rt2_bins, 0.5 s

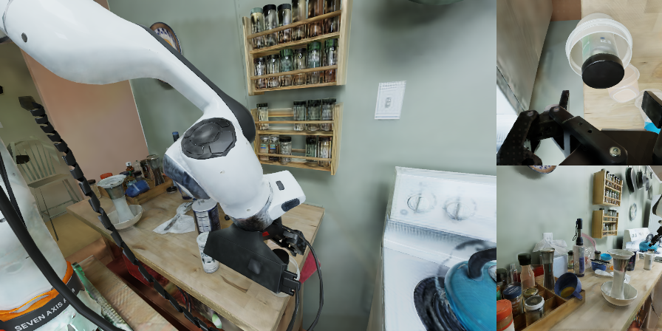R 340 -385 138, 49 -2 -87, 4 100 0, 81. Camera 8 -547 482, 77 53 -35, 54 -84 -9

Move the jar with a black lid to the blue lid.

0 129 128 105 128 129 127 20
